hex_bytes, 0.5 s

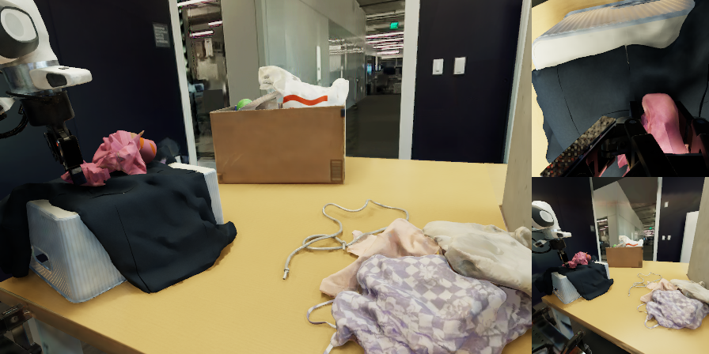R -390 161 648, 10 99 11, -66 -2 75, 36. Camera 359, -2 27 96, 100 6 0

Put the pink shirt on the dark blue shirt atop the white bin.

7FB7FA8007ED80D7FB242
